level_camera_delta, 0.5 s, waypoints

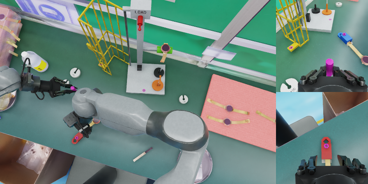R -271 930 34, -30 91 -30, -70 0 71, 53. L -302 904 231, 71 70 7, 10 -1 -100, 17. Camera 997, 0 97 24, 100 0 0

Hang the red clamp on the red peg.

R502500502500500500501 L510500560500493500483
